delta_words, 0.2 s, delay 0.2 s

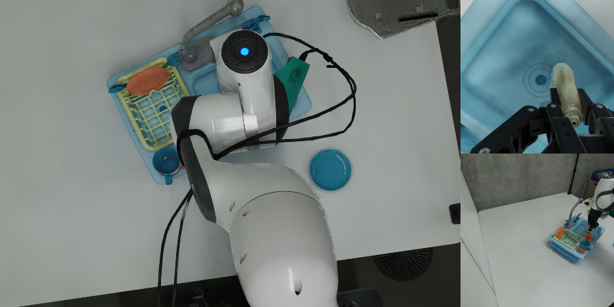R 23 1024 188, 2 100 -3, -39 -2 -92, 25. Camera 1154, 0 100 7, 100 0 0

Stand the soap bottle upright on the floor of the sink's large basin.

R left 4 down 20 away 11 tipaway 2 ccw 2 tipleft 1 close 25
